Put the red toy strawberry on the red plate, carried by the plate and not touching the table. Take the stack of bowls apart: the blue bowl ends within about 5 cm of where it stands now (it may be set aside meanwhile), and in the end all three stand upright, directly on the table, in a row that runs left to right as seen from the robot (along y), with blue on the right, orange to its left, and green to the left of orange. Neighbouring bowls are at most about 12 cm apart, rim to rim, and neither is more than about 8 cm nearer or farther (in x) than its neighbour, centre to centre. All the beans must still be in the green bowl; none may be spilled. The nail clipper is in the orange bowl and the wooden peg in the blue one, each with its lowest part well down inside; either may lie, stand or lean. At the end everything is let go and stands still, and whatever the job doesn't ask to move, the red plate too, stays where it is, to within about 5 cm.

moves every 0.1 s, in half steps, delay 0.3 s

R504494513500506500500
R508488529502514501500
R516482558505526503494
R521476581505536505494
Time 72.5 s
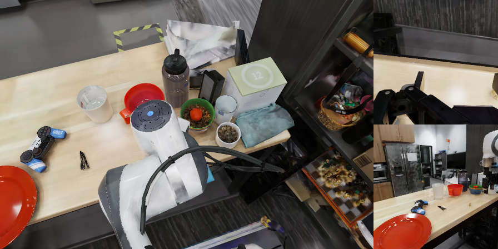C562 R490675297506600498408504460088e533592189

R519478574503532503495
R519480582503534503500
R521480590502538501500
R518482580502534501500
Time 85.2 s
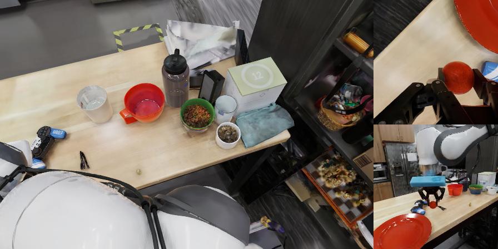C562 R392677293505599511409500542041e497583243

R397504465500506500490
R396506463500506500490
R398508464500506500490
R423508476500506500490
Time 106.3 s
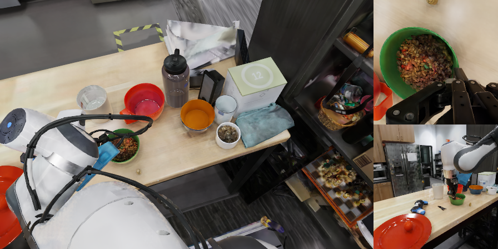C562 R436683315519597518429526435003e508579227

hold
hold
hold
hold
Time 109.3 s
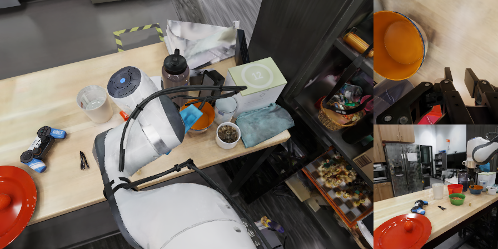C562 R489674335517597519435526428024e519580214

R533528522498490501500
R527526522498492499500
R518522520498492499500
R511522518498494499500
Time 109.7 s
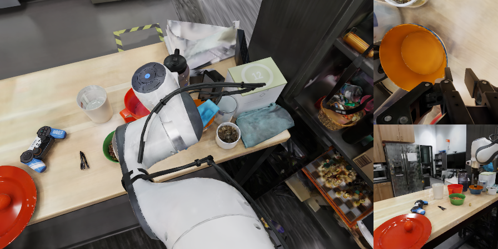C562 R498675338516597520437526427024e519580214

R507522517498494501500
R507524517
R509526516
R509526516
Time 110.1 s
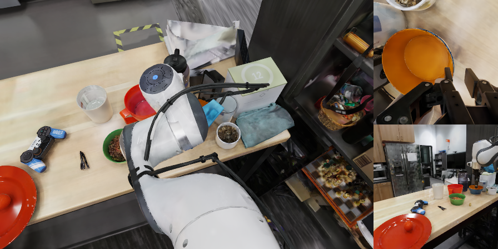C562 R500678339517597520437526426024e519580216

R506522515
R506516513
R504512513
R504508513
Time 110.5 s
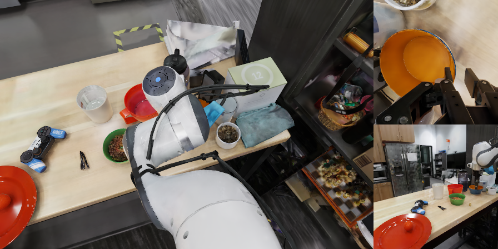C562 R500680340516597520437526426024e519580217

R503508512
R503508512
R503506510
R500504508
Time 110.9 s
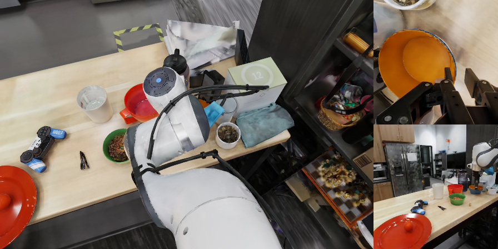C562 R500681340516597520438526426024e519580218

R498500507
R497498505
R497496503
R496496501
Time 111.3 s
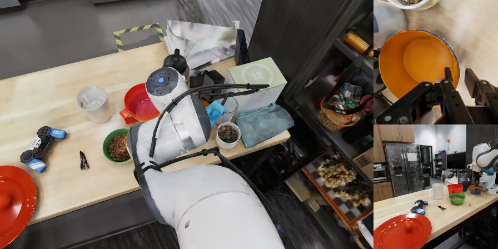C562 R501682341516597520439525425024e519579219

R496496501
hold
hold
hold
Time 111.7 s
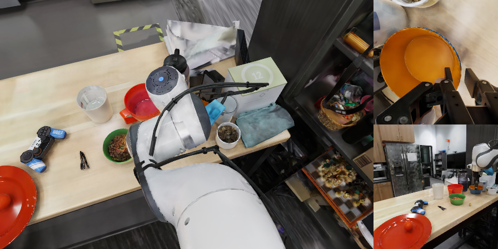C562 R501682342516597520439526425024e519579220

hold
hold
hold
hold
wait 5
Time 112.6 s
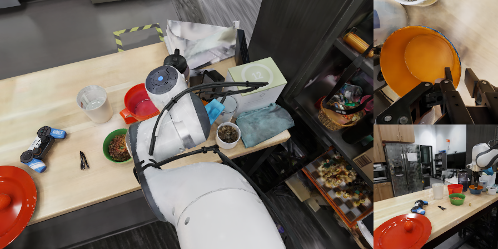C562 R501682342516597520439525425024e519579220

R499500498500500500475
R499500498500500500475
R499500498500500500479
R500500500500500500489
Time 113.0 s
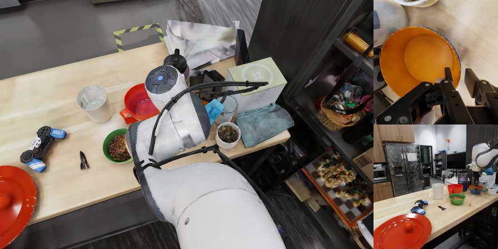C562 R501682342516597520439525425021e519579220

hold
hold
hold
hold
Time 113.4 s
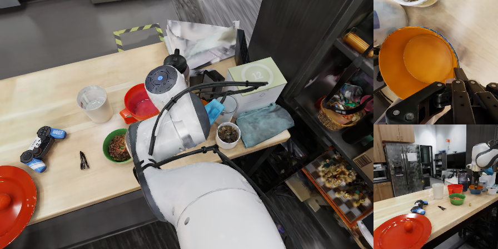C562 R501682342516597520439525425001e519579220

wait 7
R499488498
R498476499
R497462497
R495454495
R493450491
R493450490
R492452488
R490454486
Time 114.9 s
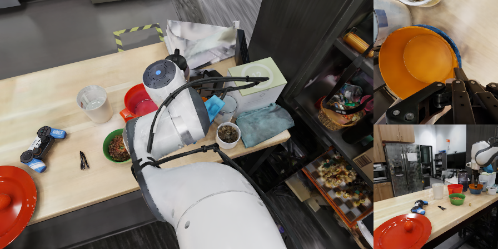C562 R501677342517597520439526425001e519580219

R483450478
R477446469
R463450448
R451454431
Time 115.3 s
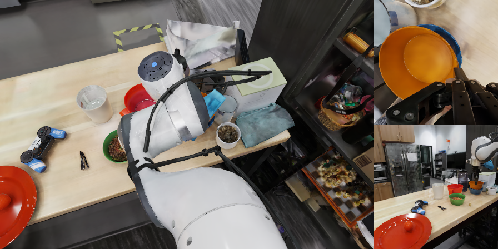C562 R500670341518596520439527425001e520580215

R447464423
R440484419
R435508418
R436524420
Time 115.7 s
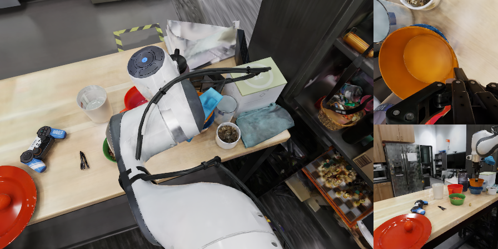C562 R495662335518597519440526424001e522582210

R434544429
R433556438
R435562448
R442568464503504503498
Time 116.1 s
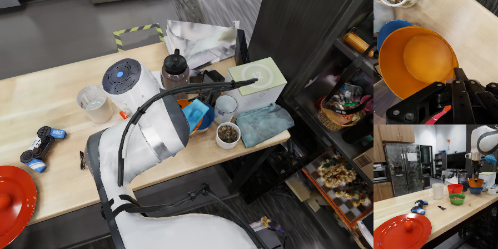C562 R486663326517597520441526424001e523583204

R452568478504504505498
R461564488504504505498
R467558493502502506498
R472550496502502506498
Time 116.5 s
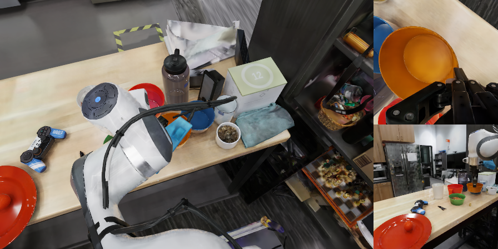C562 R478671319519596519441527424001e523584204

R474538497502502506498
R480534495502504506498
R482532497502504506498
R484532496502502506498
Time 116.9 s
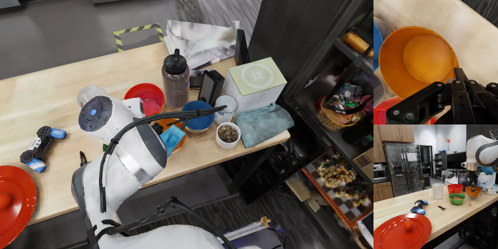C562 R476677319518596519441527424001e522583206

R486534496502502506498
R488534495502502506498
R488530495
R488524495
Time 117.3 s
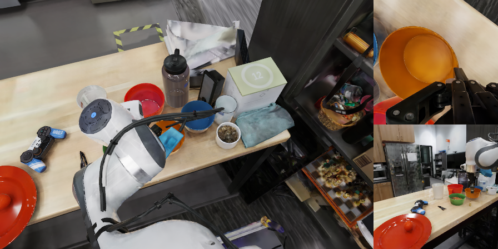C562 R475680319518596519441526424001e521582207

R488518495
R488514495
R491512496
R493510496
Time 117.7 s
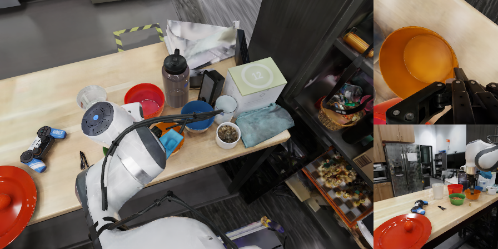C562 R474682319518597519441526424001e521582208

R497508497
hold
hold
R504500501
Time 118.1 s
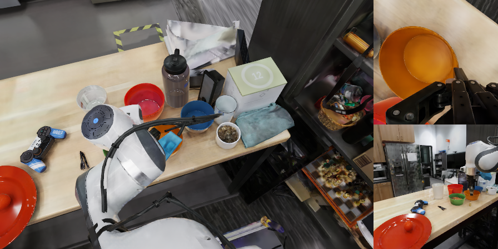C562 R473683318516597520440525424001e520582208

R504500501
hold
hold
hold
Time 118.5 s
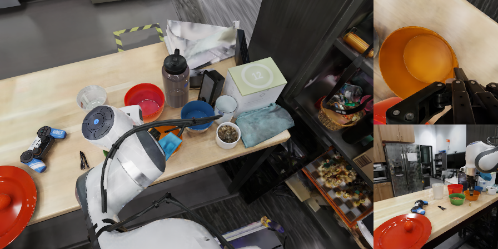C562 R473683319516597520439525425001e520582208

hold
R501500498499498498518
R501500498499498498518
R502498499500500500517
R500496500500500500507
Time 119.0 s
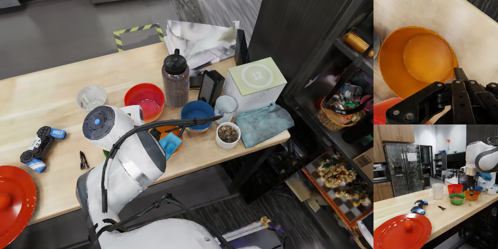C562 R473683319516597520439526425003e520582208

R499494502
R499496502
R498496501
hold
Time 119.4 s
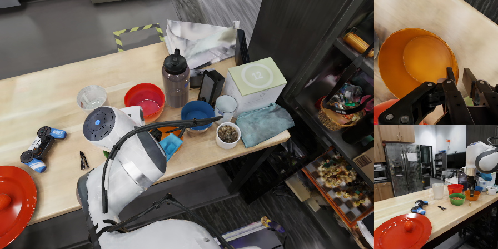C562 R473683318516597520439526425020e520582207

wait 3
R493480496
R487460491
R459452487496506501505
R433452484493512504505
R422462482491516505500
R413482485489520505506
R406500489487524506506
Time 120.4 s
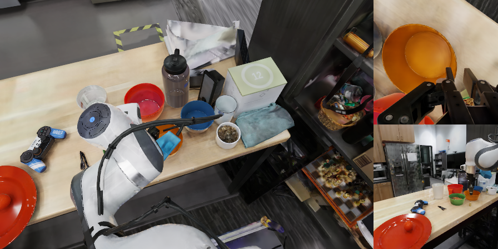C562 R469678317515597520438525426025e520582206

R401510495487526506505
R395514496485526506506
R393514497485526506506
R393512497485526506505
